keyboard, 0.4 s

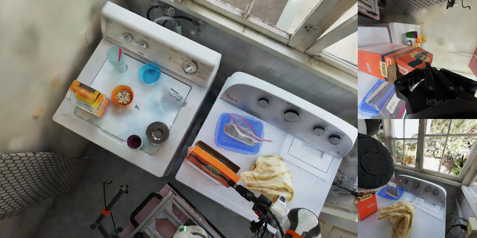R 208 1064 -49, -76 34 56, -28 -94 19, 0. Camera 1375, 0 98 20, 100 0 0

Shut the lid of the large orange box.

> d18 f27 w26
